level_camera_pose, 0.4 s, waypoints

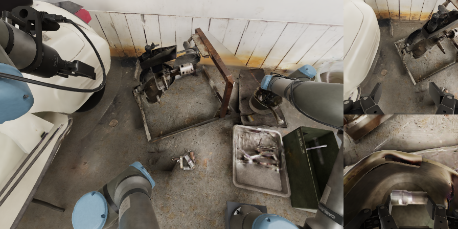R 577 865 597, -32 94 12, 36 0 93, 64. L -305 323 335, 4 87 49, 99 2 -11, 88. Camera 939, -5 87 50, 100 5 0
R644716399468594512536500593064 L424581334504587549599502489088

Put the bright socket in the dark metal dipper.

R644723399468594512536500593023
